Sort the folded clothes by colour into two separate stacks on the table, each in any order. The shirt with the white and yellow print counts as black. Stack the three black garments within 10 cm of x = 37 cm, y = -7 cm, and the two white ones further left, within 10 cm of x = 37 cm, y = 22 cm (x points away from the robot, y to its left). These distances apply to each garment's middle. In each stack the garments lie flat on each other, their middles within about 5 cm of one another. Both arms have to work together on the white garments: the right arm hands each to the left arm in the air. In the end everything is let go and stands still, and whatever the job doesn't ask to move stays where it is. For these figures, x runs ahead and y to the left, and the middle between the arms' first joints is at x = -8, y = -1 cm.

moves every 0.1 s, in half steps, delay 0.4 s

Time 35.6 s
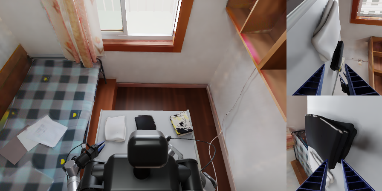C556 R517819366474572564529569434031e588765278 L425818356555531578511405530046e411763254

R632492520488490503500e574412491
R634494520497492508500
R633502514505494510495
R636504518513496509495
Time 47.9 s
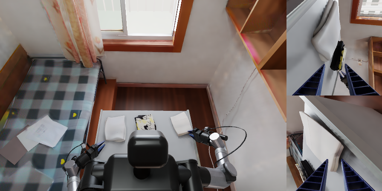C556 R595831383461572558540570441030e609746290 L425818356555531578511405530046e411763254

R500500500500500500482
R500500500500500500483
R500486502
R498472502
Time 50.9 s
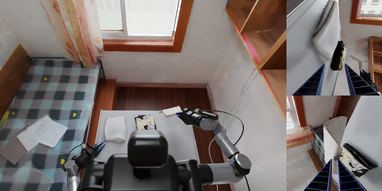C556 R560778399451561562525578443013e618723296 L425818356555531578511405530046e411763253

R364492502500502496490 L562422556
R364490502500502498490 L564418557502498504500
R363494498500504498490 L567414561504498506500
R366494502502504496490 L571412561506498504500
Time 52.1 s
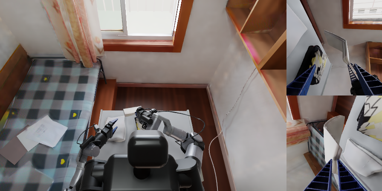C556 R483778400463567564524574437013e572749332 L452784383544533584514405529087e406762261

hold
hold
hold
hold
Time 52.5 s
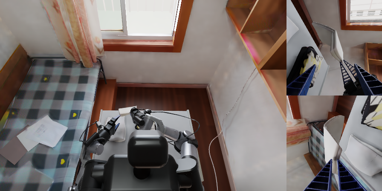C556 R475778400465567566524574437013e563749335 L456778387542531585514405528087e411767264

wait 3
L507500516
L516502531
L530510554
L537516567
L537516569
L533520564
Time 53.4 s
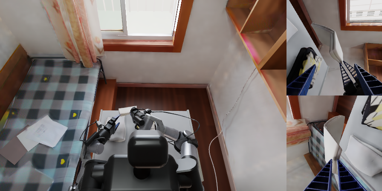C556 R475778400465567566524574437013e563749335 L457778390542531585514405528087e413768268

L525518546
L518512531
L509508515500500500460
L504504506500500500460
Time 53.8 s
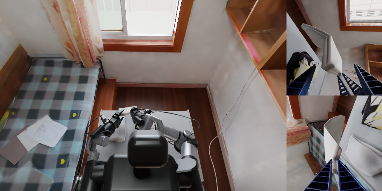C556 R475778400465567566524574437013e563749335 L463780402542531585514405528087e417771279

L502504500500500502460
L502502500500500502460
L502500500500500500460
R500506496 L504496500500500498471
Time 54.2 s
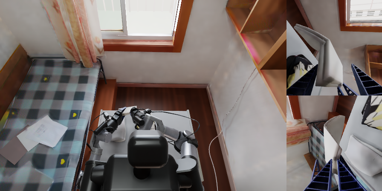C556 R475778400465567566524574437013e563749335 L466782407542531585513405528065e420772285

R498504496 L504498500500500500476
R498504496 L504498500500500500476
R498502498 L502498500500500500476
Le492496503
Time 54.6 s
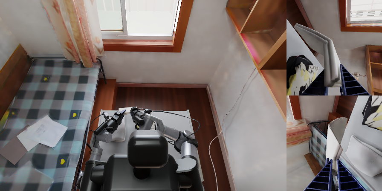C556 R476778401465566566523574437012e563749335 L465783407541531585514405528024e420772285

hold
L504496500
L502496502
L502498500
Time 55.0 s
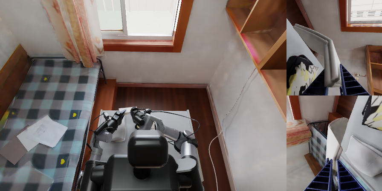C556 R476778401465567566523574437012e563749335 L465783407541532585514405529024e420772285

hold
hold
hold
hold
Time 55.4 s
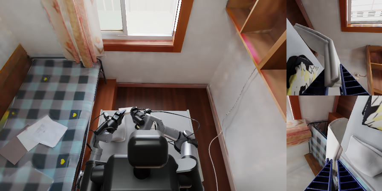C556 R476778401465566566523574437012e563749335 L465783407541532585514405529024e420772285

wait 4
R500500498498500500526
R500500498498500500526
R500498502500500500520
R504496506 L494506500
R504498506 L494506500
R504498504 L496504500
R502498504 L498504500
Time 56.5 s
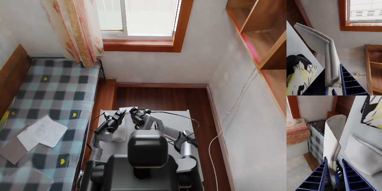C556 R475778400464567565524574437036e563749335 L466782407542531585514405528024e420772285

hold
hold
R509494485
R516488471
